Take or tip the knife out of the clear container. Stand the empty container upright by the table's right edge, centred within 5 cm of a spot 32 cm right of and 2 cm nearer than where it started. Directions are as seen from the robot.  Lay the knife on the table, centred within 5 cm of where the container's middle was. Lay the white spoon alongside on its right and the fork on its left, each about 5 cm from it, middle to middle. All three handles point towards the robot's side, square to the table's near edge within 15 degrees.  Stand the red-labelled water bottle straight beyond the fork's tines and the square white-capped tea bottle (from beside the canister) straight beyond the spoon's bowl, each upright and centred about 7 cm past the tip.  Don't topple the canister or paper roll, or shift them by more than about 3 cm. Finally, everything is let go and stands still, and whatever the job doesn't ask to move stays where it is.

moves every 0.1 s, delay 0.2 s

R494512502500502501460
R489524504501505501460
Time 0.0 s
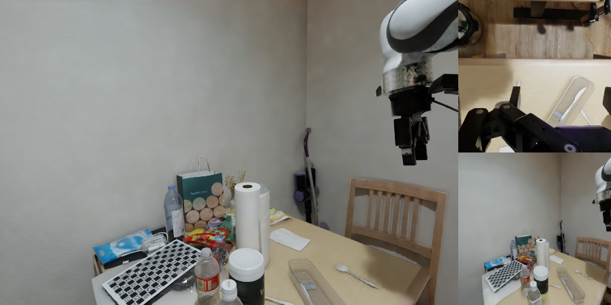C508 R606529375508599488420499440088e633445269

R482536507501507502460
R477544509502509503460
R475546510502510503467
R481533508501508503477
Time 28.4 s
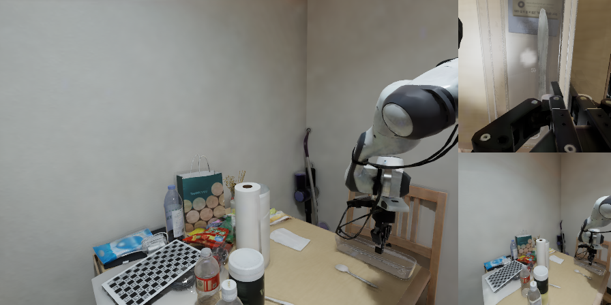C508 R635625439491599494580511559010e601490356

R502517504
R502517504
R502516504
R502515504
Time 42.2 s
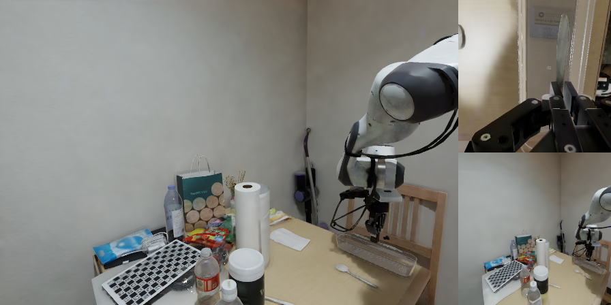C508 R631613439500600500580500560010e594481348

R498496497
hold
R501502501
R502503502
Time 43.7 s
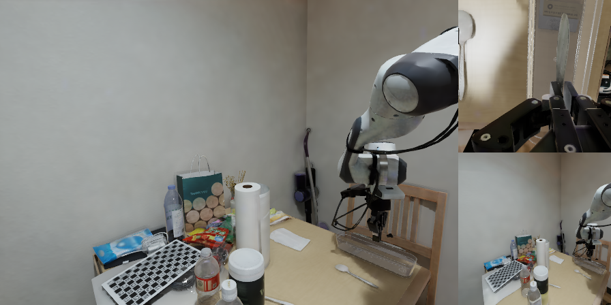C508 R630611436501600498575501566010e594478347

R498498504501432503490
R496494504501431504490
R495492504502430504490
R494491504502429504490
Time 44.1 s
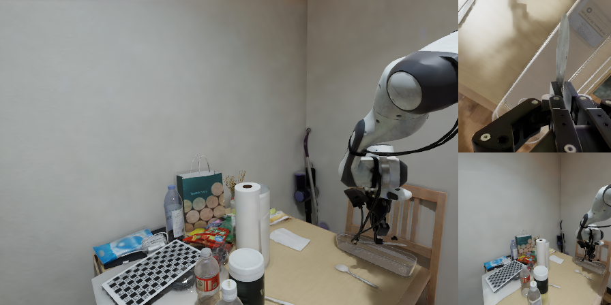C508 R632613436504600497522503598010e598478348

R494491503502429504490
R494492501501430504490
R495492500501430504490
R495493500502429503490
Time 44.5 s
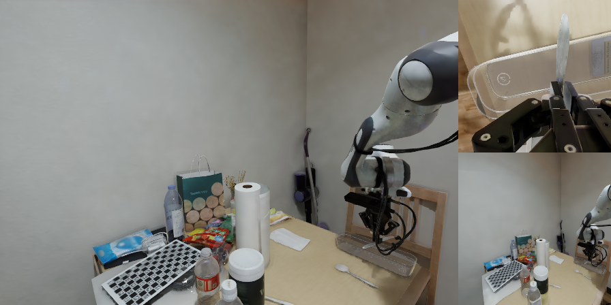C508 R632613438504600498453504588010e604476348

R484493493502445503490
R473493484502461503490
R461493475502472503490
R455492470502476502490
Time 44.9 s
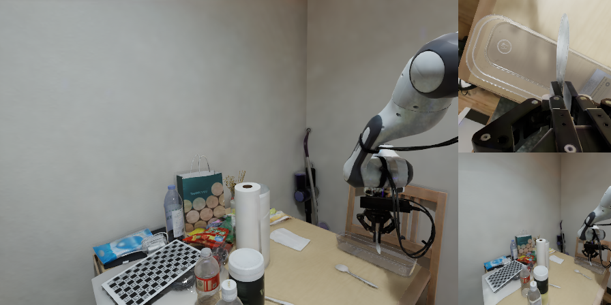C508 R630613438503600498410503544010e609475348

R454491466502478502490
R466490472502483501490
R467491472502484501490
R467492471502483501490
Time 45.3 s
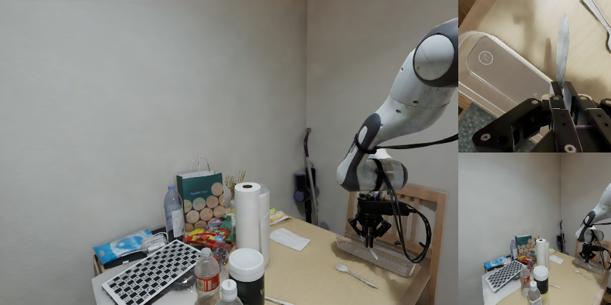C508 R618613432502600498403502523010e607471345

R463493469502481502490
R469493473502484502490
R468494473502484502490
R467495472503483501490
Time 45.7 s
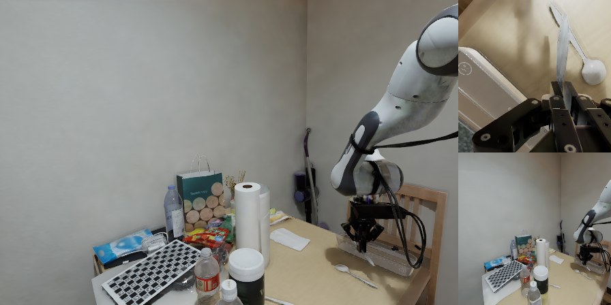C508 R608613425502600498400502509010e604468341

R462496469503481501490
R469496474502484501490
R468497473502484502490
R468497473502483502490
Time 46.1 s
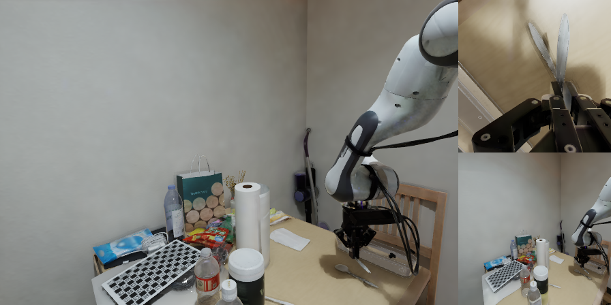C508 R598614419502600499400502495010e602466339

R464499471502481502490
R471498475502485501490
R469499475503484501490
R468500474503483501490
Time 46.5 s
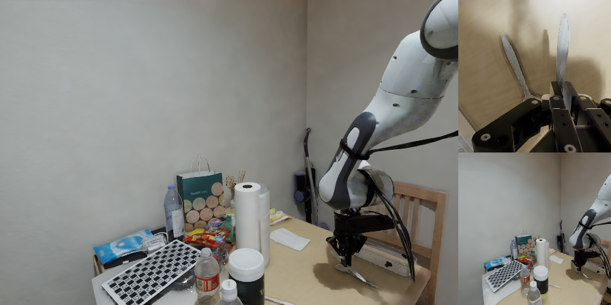C508 R588616412501600498402501481010e599465337

R464502471502482502490
R472500477502485502490
R472501477502485502490
R471502477502484501490
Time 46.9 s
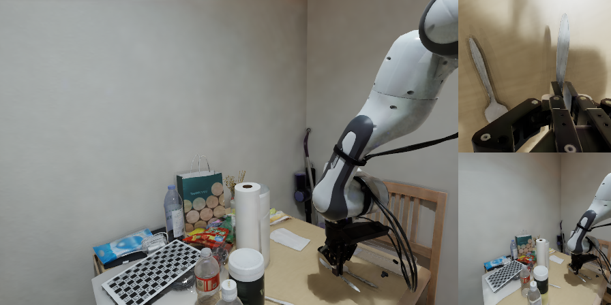C508 R578619405501600499405501467010e596465335

R472503477502484501490
R470506477502484501490
R473509479502485502490
R477510483502487502490
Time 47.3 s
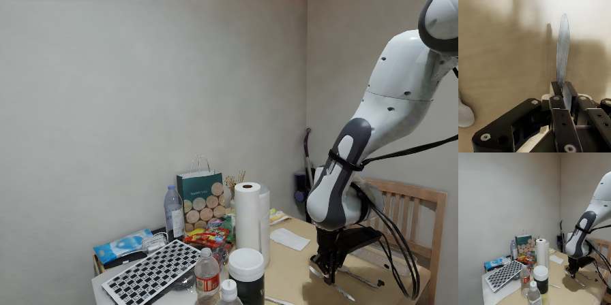C508 R569620399501600499410501456010e593465334

R483513487502489501490
R488514491502491501490
R490514494502493501490
R492512496502494501490
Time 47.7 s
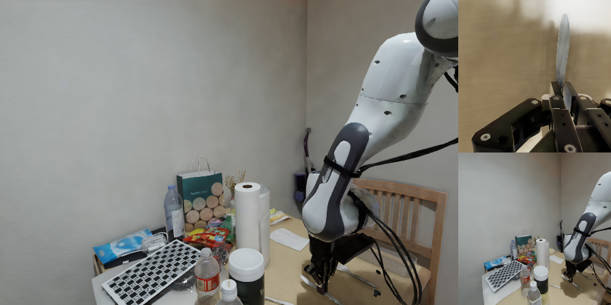C508 R562623394501600499415500447010e590466334

R494508498502495501490
R494507500502495502490
R495507501502496502490
R495509502502496502490
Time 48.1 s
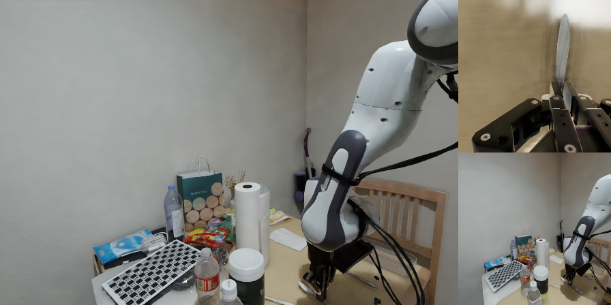C508 R561627392502600499417501444010e588468335

R496509502501496502490
R495509503501497502490
R495506504501497502490
R495504504502497502490
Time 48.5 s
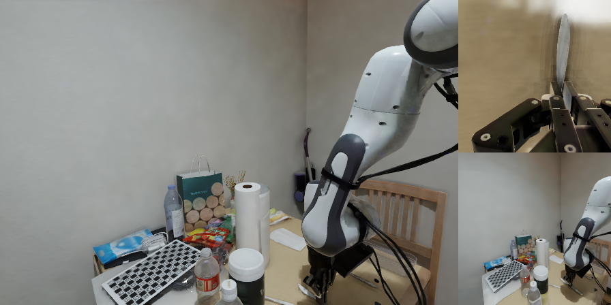C508 R561629391502600499417501444010e588469335

R495502504502497502490
R495501504502497502490
R495501504502497502520
R495501503502497502520
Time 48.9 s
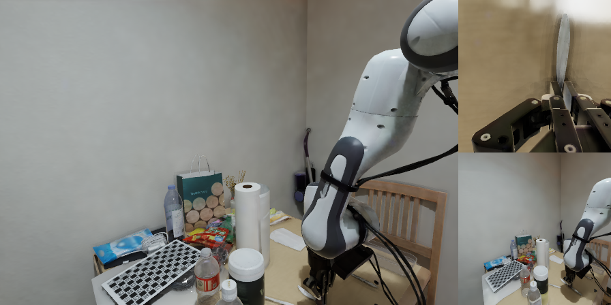C508 R560630392502600499418501443010e587470336

R496501502501498502520
R498501501500499501510
hold
hold
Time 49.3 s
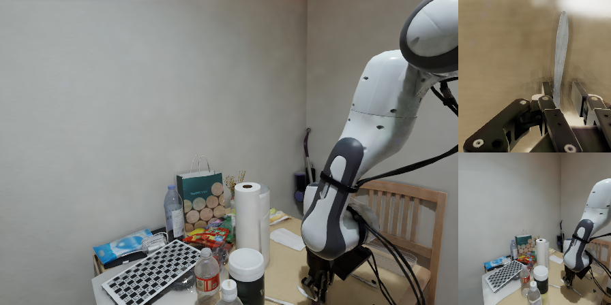C508 R559630392500600501419501442029e587470336

hold
hold
hold
hold
